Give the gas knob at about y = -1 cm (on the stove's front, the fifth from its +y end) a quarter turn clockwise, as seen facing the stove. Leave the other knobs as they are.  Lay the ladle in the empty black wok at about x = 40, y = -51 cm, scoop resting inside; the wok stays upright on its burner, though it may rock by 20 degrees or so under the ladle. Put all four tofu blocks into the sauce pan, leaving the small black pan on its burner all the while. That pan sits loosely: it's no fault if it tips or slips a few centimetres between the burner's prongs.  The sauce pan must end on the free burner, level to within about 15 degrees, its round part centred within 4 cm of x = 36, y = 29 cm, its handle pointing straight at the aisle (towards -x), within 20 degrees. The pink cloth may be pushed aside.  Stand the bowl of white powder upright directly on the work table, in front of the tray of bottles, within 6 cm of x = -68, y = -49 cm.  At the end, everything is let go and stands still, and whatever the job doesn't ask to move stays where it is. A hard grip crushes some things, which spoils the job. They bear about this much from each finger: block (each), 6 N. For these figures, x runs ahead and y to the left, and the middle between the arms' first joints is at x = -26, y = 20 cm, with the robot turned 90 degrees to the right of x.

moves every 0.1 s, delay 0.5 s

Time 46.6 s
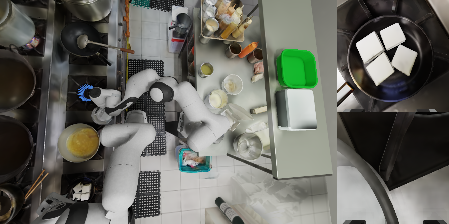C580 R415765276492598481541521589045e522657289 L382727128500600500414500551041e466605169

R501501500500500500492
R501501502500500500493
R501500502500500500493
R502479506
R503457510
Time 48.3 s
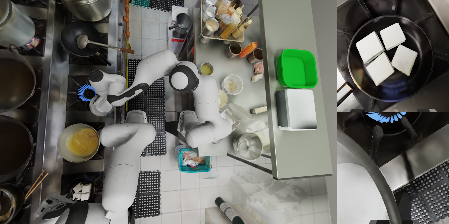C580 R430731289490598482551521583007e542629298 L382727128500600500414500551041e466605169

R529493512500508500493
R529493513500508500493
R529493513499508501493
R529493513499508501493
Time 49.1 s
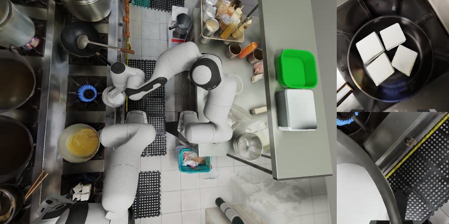C580 R455725304486598486571520568007e563615299 L382727128500600500414500551041e466605169

R531495514500508500493
R528494513500508500493
R528494512500508501493
R529496513499508501493
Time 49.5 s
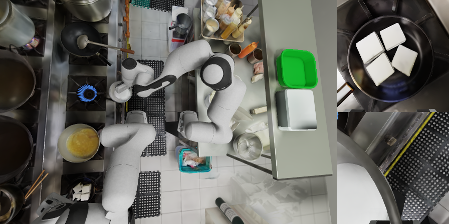C580 R467724310484598487577520560007e571611298 L382727128500600500414500551041e466605169

R530497515500507501493
R529496514500507500493
R528496513500508500493
R528496514500508500493
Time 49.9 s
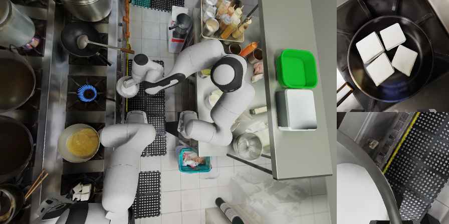C580 R479722316483598489584520550007e580606295 L382727128500600500414500551041e466605169

R528497514500508501493
R529497514500508501493
R528497514500507500493
R529497514500507500493
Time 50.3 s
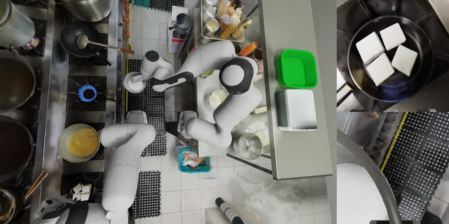C580 R492722323481598491589521540007e588603292 L382727128500600500414500551041e466605169

R528498514500508500493
R529498514500508501493
R529499515500508501493
R529500515500507500493
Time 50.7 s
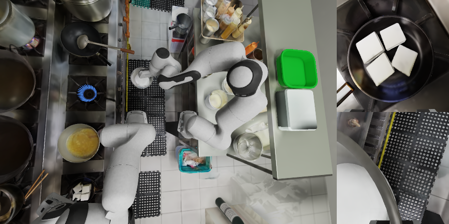C580 R505721330480598494594521529007e594601288 L382727128500600500414500551041e466605169

R528500515500507500493
R527499515500508500493
R528500516500508500493
R529500516501507500493
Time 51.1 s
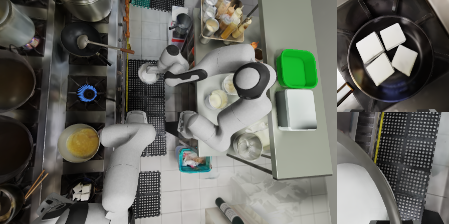C580 R518721337480598496596521517007e600599285 L382727128500600500414500551041e466605169

R528500516501507501493
R528501516500508501493
R528501516500508500493
R527501516500507500493
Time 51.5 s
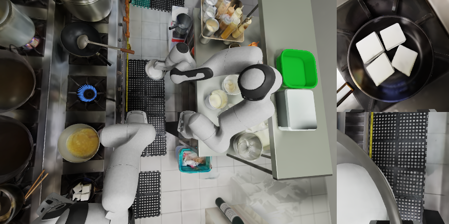C580 R530721343479598498598521505007e605599282 L382727128500600500414500551041e466605169

R527501516500507500493
R528501516500508501493
R528502517500508501493
R528502517500508501493
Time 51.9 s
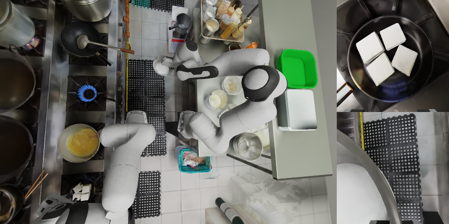C580 R543722350479598501598521494007e609599280 L382727128500600500414500551041e466605169

R527501517500507500493
R527501516500507500493
R528501517500508500493
R528502517500508501493
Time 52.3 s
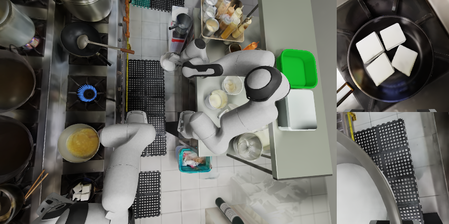C580 R556723356480598504596521482007e613600279 L382727128500600500414500551041e466605169

R528502517499507501493
R527502517499507501493
R527501518500508500493
R527501518500508500493
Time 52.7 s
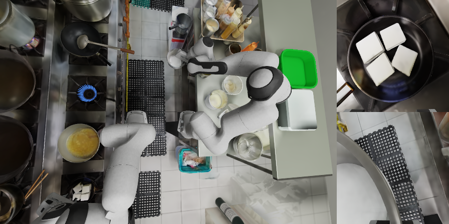C580 R569723363481598506593520471007e617602278 L382727128500600500414500551041e466605169

R528501517500508500493
R527501518500507501493
R528502518500507501493
R528502517500508501493
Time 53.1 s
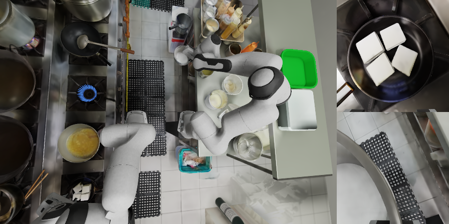C580 R582724370481598508589521460007e620604279 L382727128500600500414500551041e466605169

R528501518500508500493
R527501517500507500493
R527502518500507500493
R528503518500508500493
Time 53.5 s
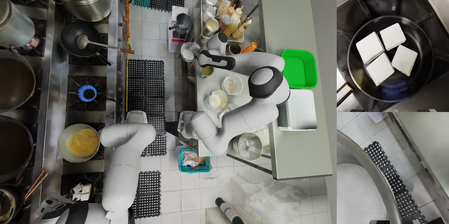C580 R594725377482598510584521449007e623607279 L382727128500600500414500551041e466605169

R528506515500507500493
R528508513500506500493
R528510512500506501493
R528513509500505501493
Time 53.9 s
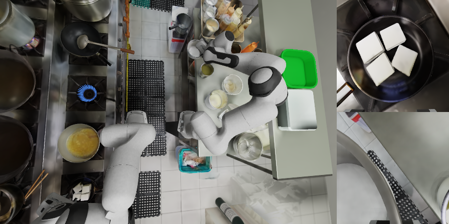C580 R607726383484598513577521440007e626611280 L382727128500600500414500551041e466605169

R527515507500504501493
R527516505500503500493
R526518504500503500493
R524519503
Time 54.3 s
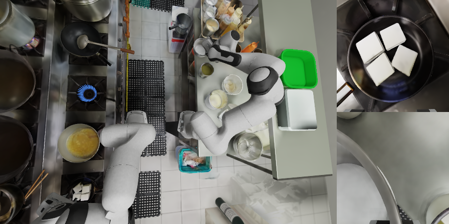C580 R620729388485598514570521432007e629617282 L382727128500600500414500551041e466605169

R520519503500502500493
R513512504
R505510504
R500511503
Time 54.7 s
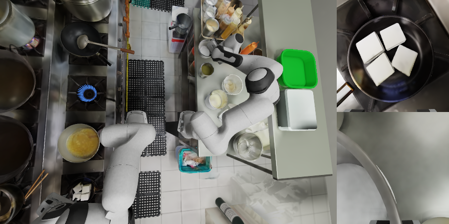C580 R632736390486598515566520427007e632624284 L382727128500600500414500551041e466605169

R500514503
R501512503
R501507503e504510500
R500505503e504508499
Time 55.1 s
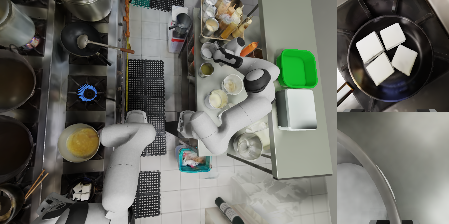C580 R640744390486598515564520426007e635631285 L382727128500600500414500551041e466605169

R500506502
R501506502501501501493
R500505503
R499503502
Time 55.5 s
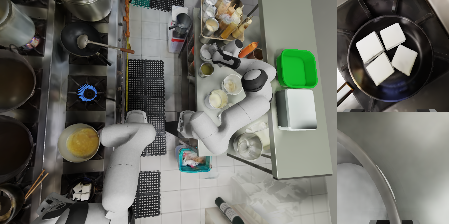C580 R641749390486598515564520426007e635634286 L382727128500600500414500551041e466605169

R499501502
R499498503
R499498502
R498499502
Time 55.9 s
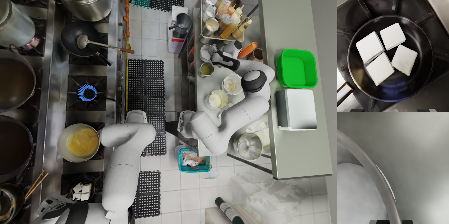C580 R642752390486598515563520425007e637637286 L382727128500600500414500551041e466605169

R498499502
R498499502
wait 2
R500503500
R500506500
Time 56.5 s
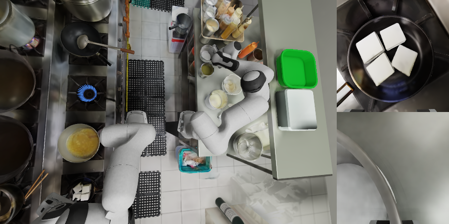C580 R642752390486598516563521425007e637637286 L382727128500600500414500551041e466605169

R500507500
R500507501
R500506501
R500507501
R500509500
R500511499e504511499
